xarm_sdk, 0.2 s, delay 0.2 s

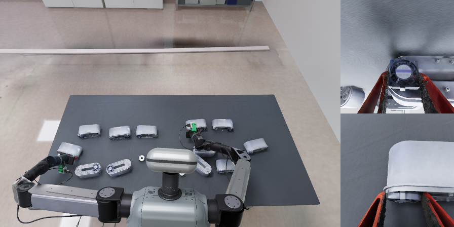R 590 -138 50, 77 17 -61, 22 -98 0, 38. L 334 656 49, 49 -12 -86, 22 98 -1, 39. Camera -129 7 1303, 57 1 -82, 5 -100 2
right.set_servo_cartesian([589.8, -137.6, 50.4, 179.7, -52.1, 12.9])
right.set_gripper_position(327)
left.set_servo_cartesian([334.5, 655.7, 48.7, -179.6, 30.3, 167.5])
left.set_gripper_position(329)

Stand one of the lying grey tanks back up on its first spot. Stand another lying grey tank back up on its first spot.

right.set_servo_cartesian([589.3, -140.4, 60.4, 170.9, -50.9, 24.9])
right.set_gripper_position(0)
left.set_servo_cartesian([334.8, 652.2, 59.3, -181.6, 27.7, 161.8])
left.set_gripper_position(0)
